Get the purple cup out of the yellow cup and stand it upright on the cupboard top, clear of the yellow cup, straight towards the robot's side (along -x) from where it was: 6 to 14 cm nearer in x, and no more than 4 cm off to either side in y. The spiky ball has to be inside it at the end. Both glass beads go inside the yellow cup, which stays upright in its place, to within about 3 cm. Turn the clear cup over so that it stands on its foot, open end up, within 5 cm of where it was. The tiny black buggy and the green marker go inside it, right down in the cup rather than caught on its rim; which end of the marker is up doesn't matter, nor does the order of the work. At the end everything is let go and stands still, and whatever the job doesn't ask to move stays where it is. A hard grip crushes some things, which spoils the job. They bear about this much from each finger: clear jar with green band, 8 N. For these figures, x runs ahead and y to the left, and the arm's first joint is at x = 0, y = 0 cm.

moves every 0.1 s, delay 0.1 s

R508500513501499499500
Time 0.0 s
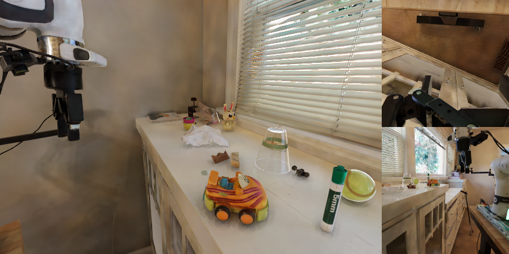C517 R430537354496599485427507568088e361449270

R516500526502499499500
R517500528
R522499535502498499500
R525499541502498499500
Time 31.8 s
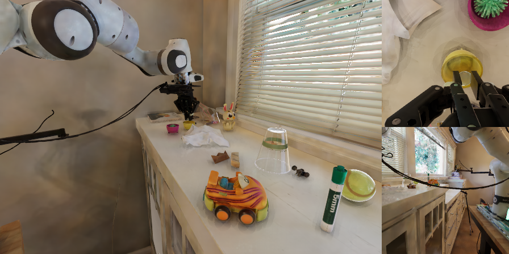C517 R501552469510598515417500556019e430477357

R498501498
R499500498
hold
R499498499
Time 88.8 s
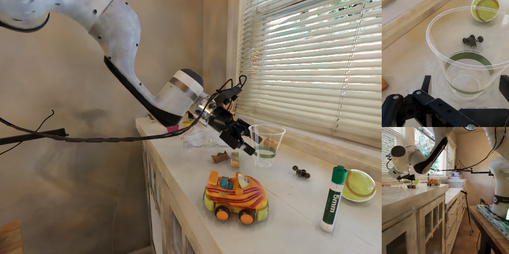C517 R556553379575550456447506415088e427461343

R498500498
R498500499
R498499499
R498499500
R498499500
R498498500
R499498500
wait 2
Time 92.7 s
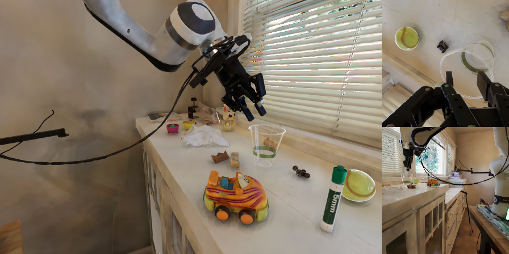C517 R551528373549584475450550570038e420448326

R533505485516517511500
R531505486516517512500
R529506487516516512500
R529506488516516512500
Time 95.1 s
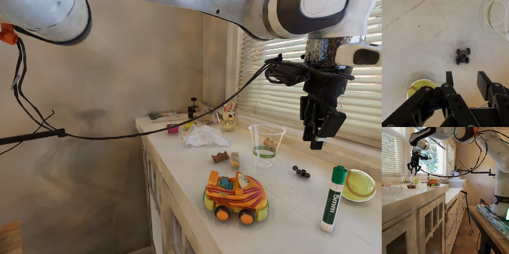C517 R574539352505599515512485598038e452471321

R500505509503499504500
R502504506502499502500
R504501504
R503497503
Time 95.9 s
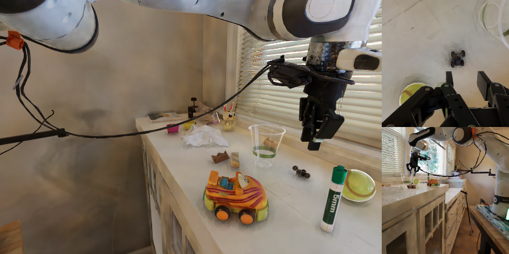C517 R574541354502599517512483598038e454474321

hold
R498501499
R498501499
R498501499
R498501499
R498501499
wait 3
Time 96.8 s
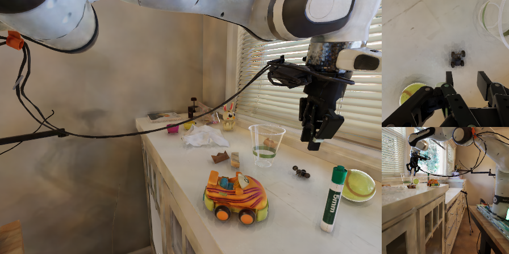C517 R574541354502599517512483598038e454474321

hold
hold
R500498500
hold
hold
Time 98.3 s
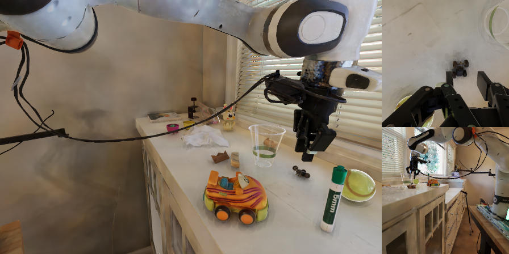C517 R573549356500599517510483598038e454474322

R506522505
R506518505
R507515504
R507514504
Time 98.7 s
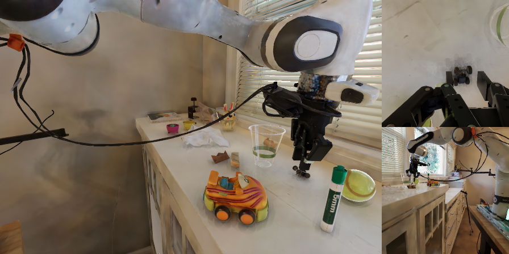C517 R572555357500599516509484598038e454475323

R507514504
R507514504
R507513504
R507510504
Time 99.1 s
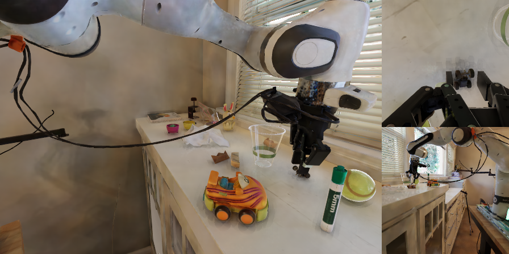C517 R573558357500599516509484598038e455475323

R507507503
R507505503
R507504503
R506504502
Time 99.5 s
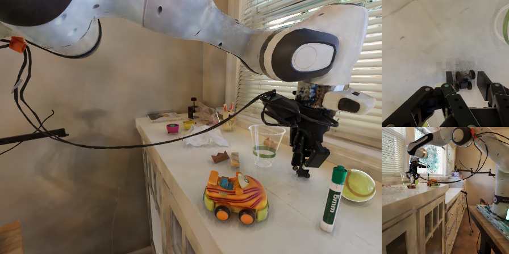C517 R573559358501599517509483598038e455476323

R505503502
R504502502
R504500501
R503499501
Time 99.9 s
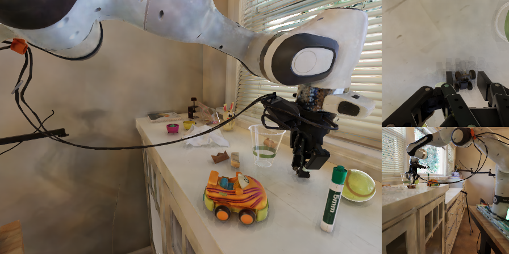C517 R574560358501599517509483598038e455477323

R502498500
hold
hold
hold
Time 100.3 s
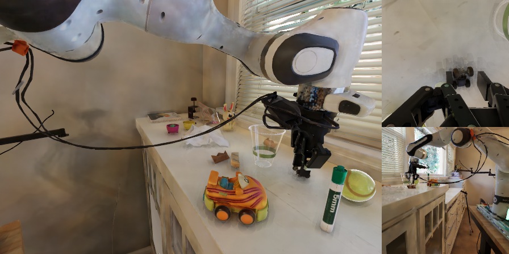C517 R575560358502599517508483598038e456477324

R499500499
R498500499
R498500500
R498500500
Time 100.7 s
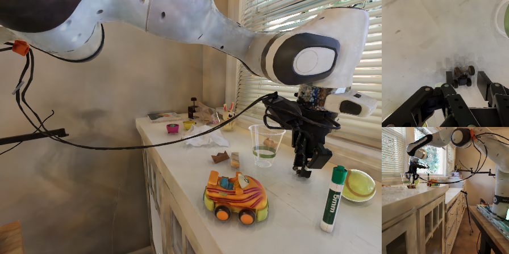C517 R575560358502599517509483598038e456477323

R498500500
R498500500
R498500500500500501462
R498500500500500501462
R499500500500500500464
R500499500500500500474
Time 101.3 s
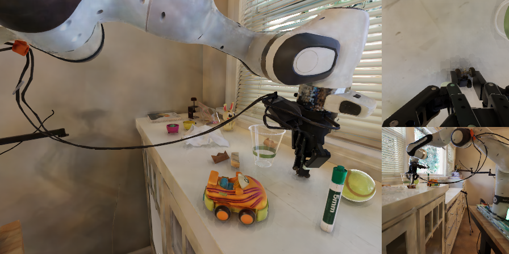C517 R574560358501599517509483598026e456477323

R500499500500500500474
R500499500500500500474
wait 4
R499486497
R499472495
R499451491
R498435488
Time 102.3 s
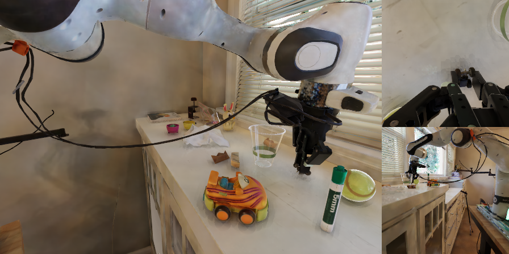C517 R575557358501598517508482598025e456477323

R495424488497501499490
R492421490493501498490
R484432506487501497490
R476445521481502496490
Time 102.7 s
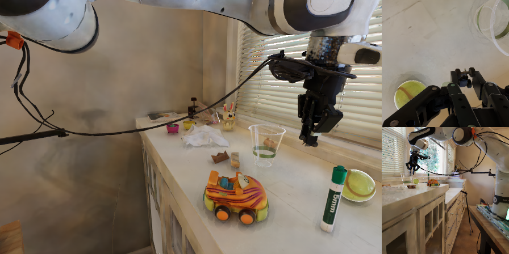C517 R573532356502599516507484598025e453473322

R472472533483502498490
R472491535487502499490
R476504528491502501490
R481508515494502501490
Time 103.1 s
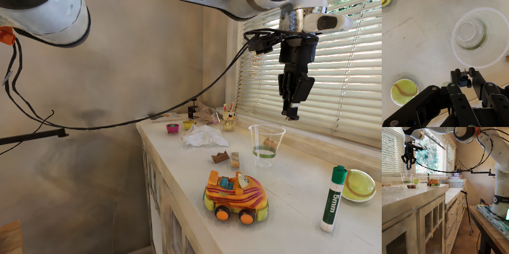C517 R565525369503600505507495600025e450471327

R487507503495502501490
R489506500496502501490
R489504501496502501490
R488503503496501500490
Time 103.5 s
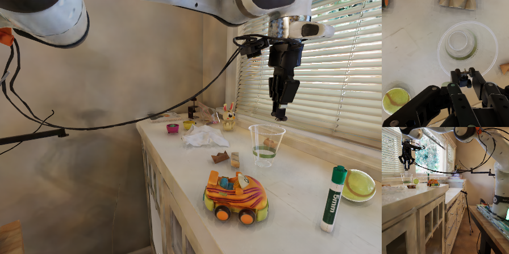C517 R562526372501600504508496600025e449471329

R488503504496501500490
R488503503496501500490
R489502502496501500490
R489502501496501500490
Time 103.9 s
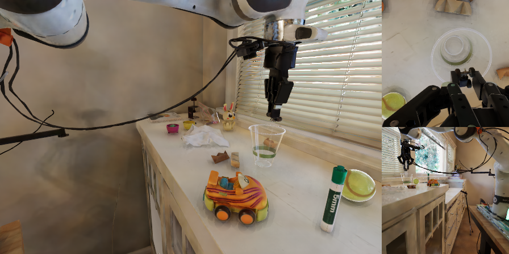C517 R560527376500600503507497600025e448471330

R489502500496501500490
R491501498496501500490
R492501496496502500490
R494500495497502499490
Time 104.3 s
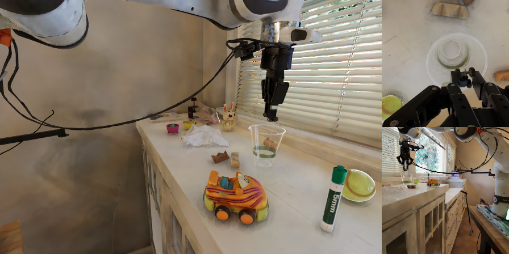C517 R559528377499600503507497600025e448471331

R495500494497501499490
R495500494497501499490
R495500494497501499490
R495499495
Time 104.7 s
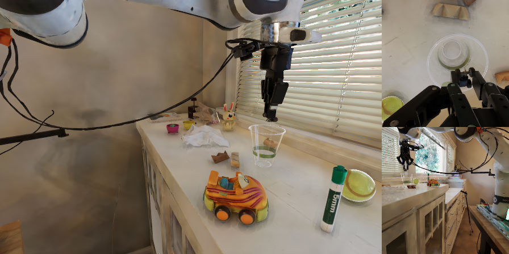C517 R558528377499600502508498600025e447470331

R496500497
R499500498
R502501499
R503502500
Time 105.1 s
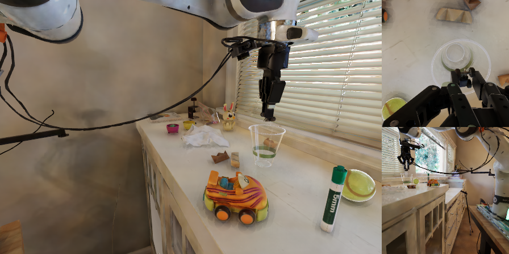C517 R556527376499600500509500600025e446468331

R503502500
R503501501
R502500501
R502499501
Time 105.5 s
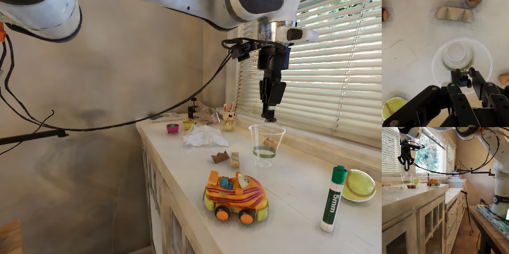C517 R557528375500600500509500600025e445468331

R501499501
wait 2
R501512502
R501525504
R500525503
R499530503
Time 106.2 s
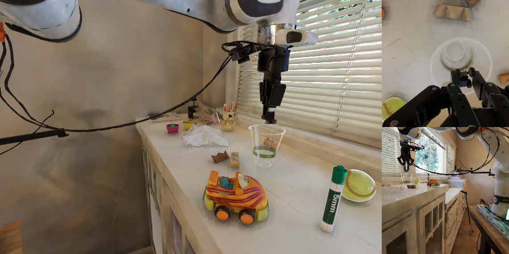C517 R557532376500600500509500600025e445468331

R499529502
R499528501
R499523501
R499520501
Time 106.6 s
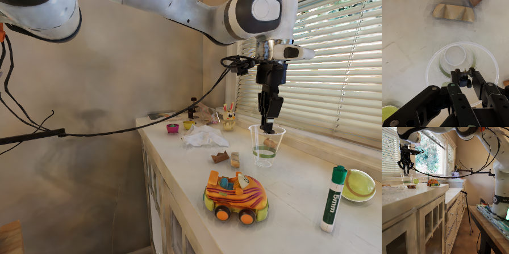C517 R557539377500600500509500600025e445468332

R500517501
R500515501
R500515501
R500514501
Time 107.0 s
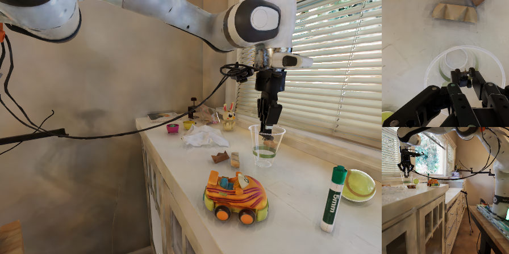C517 R557542377500600500509500600025e445468332

R500515501
R500514501
R500511501
R501508502
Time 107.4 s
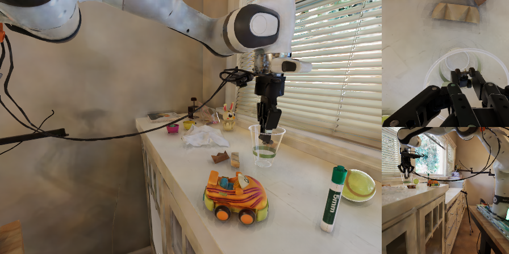C517 R557545376500600500509500600025e445468332

R501506502
R501505502
R501505502
R501505502
R501505502
R501504501
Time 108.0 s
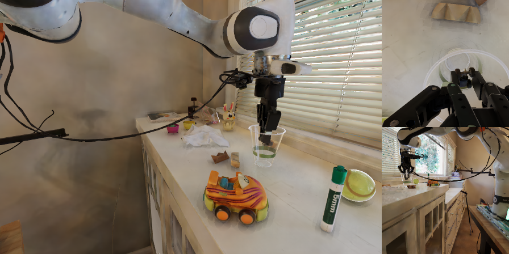C517 R557546376500600500509500600025e445468332

R501502501
hold
hold
hold
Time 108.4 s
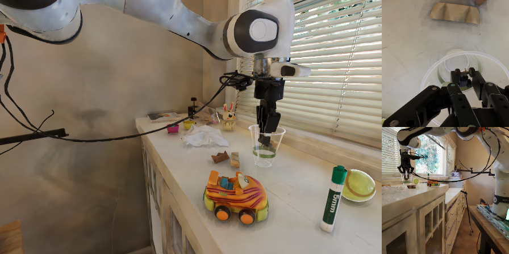C517 R557547377500600500509500600025e445469332

hold
hold
R500498501
R500498501
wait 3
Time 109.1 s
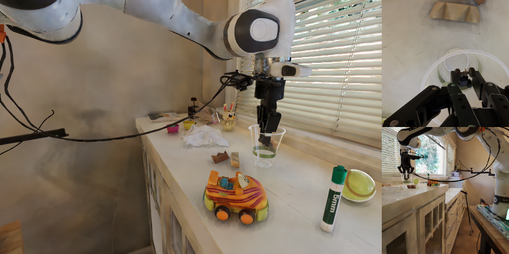C517 R557547377500600500509500600025e445469332

hold
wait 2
R499500499500500500514
R499500499500500500507
R499500499500500501507
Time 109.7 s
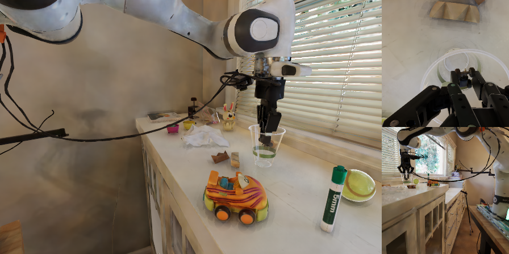C517 R557547377500600500509500600028e445469332

hold
hold
hold
hold
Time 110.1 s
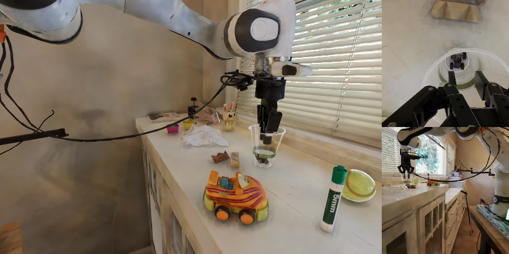C517 R557547377500600500509500600032e445469332

hold
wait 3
R500487501
R500474501
R501455499
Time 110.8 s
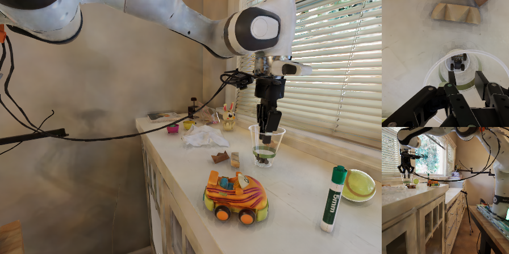C517 R557544377499600500508500600032e445468332

R502441497
R502449483
R504463469
R504479460
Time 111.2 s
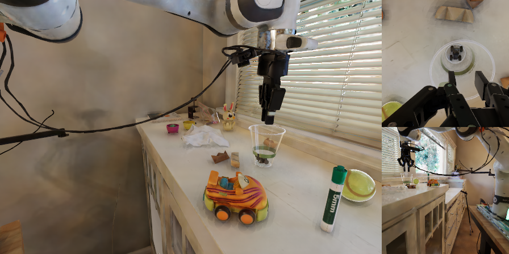C517 R557530375499600501508499600032e446468330

R504492453499500500508
R502498450499500500508
R499501450499500500506
R497501450
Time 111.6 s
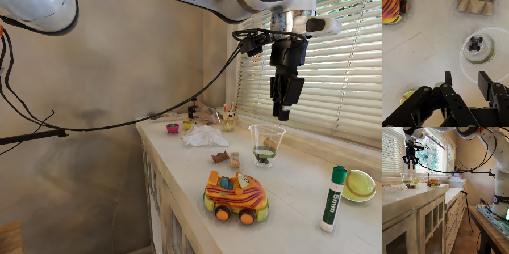C517 R560526360499600501508499600040e445465325

R497501450
R498501451
R499502450
R500502450
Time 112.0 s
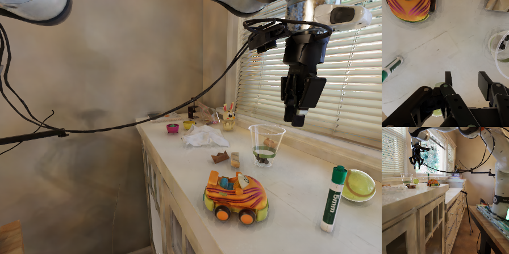C517 R560526347497600501509500600040e444462321

R501503450499500497500
R501502451499500497500
R501502455499500497500
R501502460499500497500
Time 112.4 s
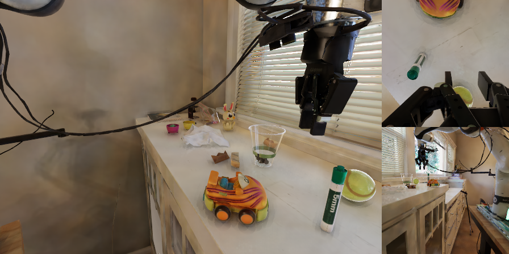C517 R561526333497600501509500600040e443460316

R500502466499500497500
R500503477499500497500
R500503481499500497500
R500502484499500497500
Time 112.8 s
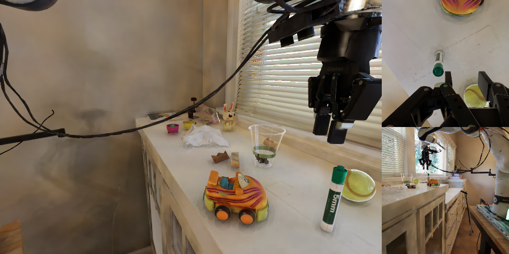C517 R561526324497600501509500600040e443459313

R501502484499500497500
R501502484499500497500
R501502484499500497500
R501502485499500497500
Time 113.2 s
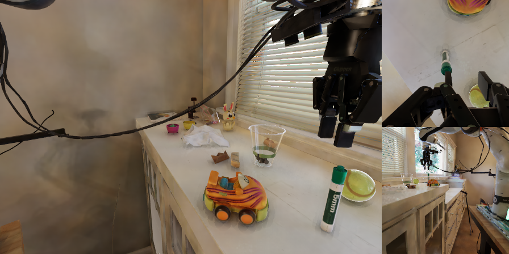C517 R562526320497600501508500600040e443459313

R501502485499500497500
R501502487499500497500
R501502490499500497500
R500501493499501497500
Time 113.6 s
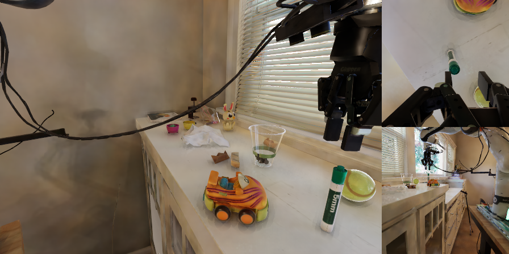C517 R562526317497600500508500600040e443459312

R500501495499501497500
R500501495499501497500
R500502495499500497500
R499502496
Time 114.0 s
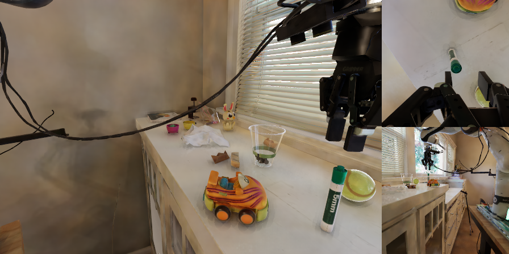C517 R562526317498600501508500600040e443458311

R498502497
R498501498
hold
hold
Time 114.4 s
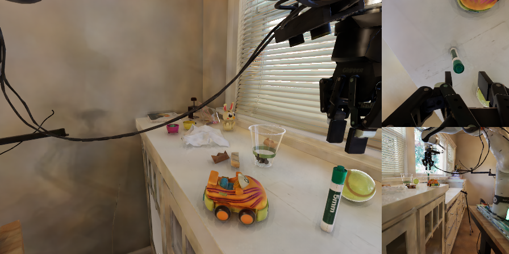C517 R562526316500600500508500600040e441457311

hold
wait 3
R501509500
R502517499
R502522499
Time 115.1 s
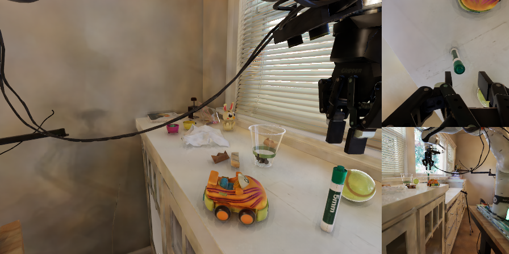C517 R562527316500600500508500600040e441457311

R501519500
R501517501
R502515501
R502514502
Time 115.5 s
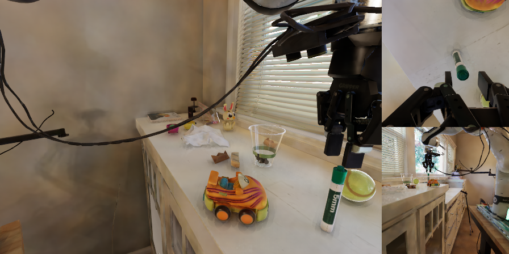C517 R561532315500600499508501600040e441457312

R503513501
R503513502
R503513502
R503512502
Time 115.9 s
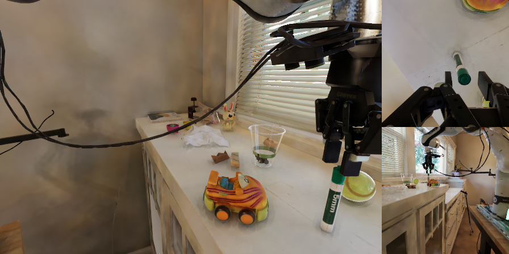C517 R561535315500600499508501600040e441457312

R503509502
R503507502
R504504502
R504504502
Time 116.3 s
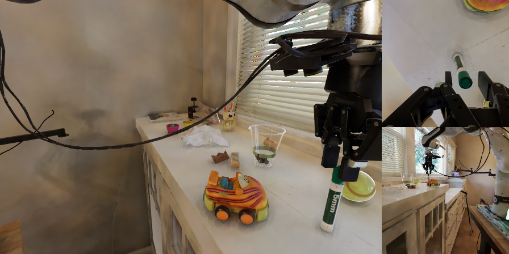C517 R561537315500600499508501600040e441457312

R504503502
R504503502
R504503502
R503502502
R503501502
R503500501
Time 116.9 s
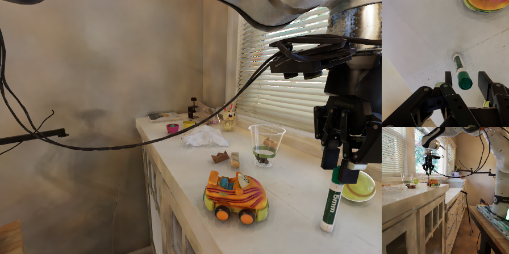C517 R561538315500600499508501600040e441457312

R503498501
R502498500
R502499500
hold
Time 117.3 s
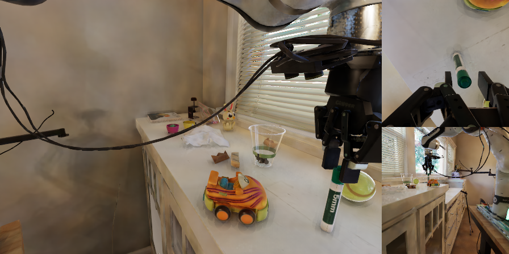C517 R562538315500600499508501600040e442457312

hold
hold
R498500502
R498499502
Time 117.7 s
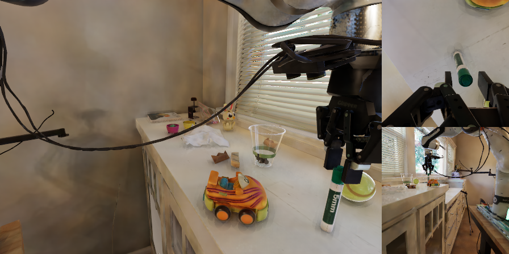C517 R562538315500600499508501600040e442458312

R498499501
R498499501
R498499500
R498499500
R498499500500501501460
R498499500500501501460
R498500500500501500462
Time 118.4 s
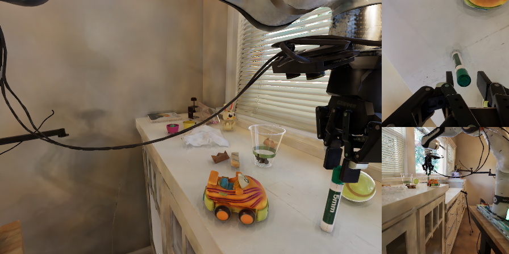C517 R562538316500600500508500600033e442458312

R499500499500501500472
R499500499500501500481
R499500499500501500482
R499500499500500500482
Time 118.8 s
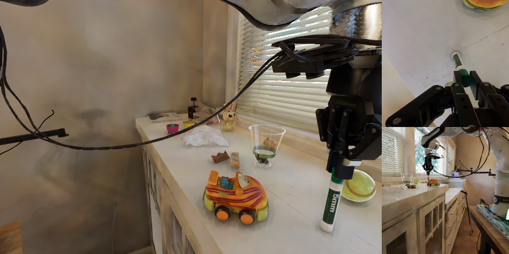C517 R562538316500600500508500600017e442458312

R499500499500500500482
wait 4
R499487501
R499474502
R499454511503500499490
R500439519504500499490
R501431527506500498490
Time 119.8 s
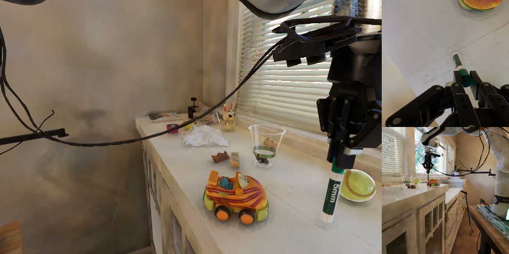C517 R562531317500600501509499600017e442457312

R501430533506500498490
R503439544507500498490
R504449553507500498490
R505466555506500498490
